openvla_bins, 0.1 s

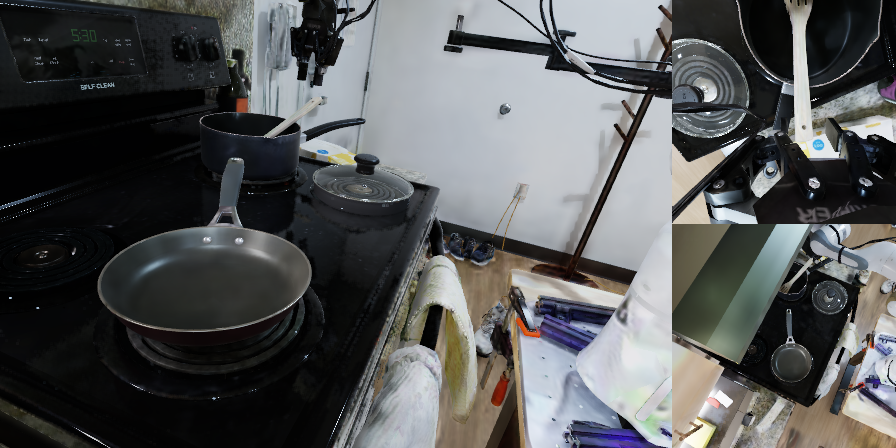R -56 -316 858, -17 89 43, -70 -42 58, 47. Camera 300, 12 -89 -44

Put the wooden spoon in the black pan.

128 128 128 128 128 128 137
